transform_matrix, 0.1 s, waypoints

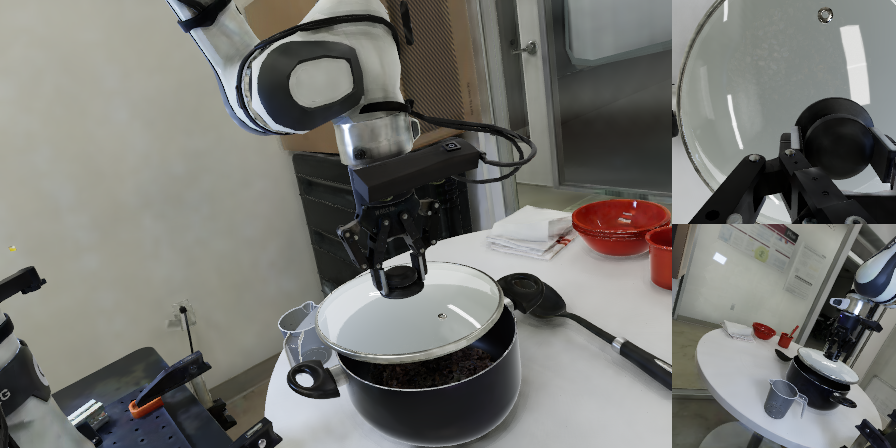R 452 -78 186, -2 -1 -100, -95 32 2, 46. Camera 93 -501 469, 52 79 -32, 76 -60 -23
matrix: -0.325 -0.946 -0.024 0.452 -0.946 0.325 -0.010 -0.078 0.017 0.020 -1.000 0.186; gripper: 0.046

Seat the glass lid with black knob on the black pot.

matrix: -0.313 -0.950 -0.008 0.462 -0.950 0.313 0.003 -0.086 0.000 0.008 -1.000 0.179; gripper: 0.006
